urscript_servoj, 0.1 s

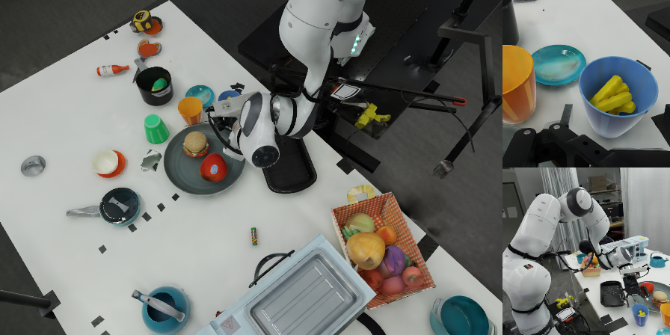R joints 23 41 -15 -113 -33 108 -27, 440 -97 68, -45 -72 -53, -85 52 2, 86. Camera 968 416 1081, -35 -29 -89, -63 77 0
servoj([0.3935, 0.7179, -0.2579, -1.9718, -0.5787, 1.8855, -0.4704])
rq_move(0)

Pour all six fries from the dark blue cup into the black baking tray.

servoj([0.3705, 0.7217, -0.2739, -2.0391, -0.6144, 1.9791, -0.4337])
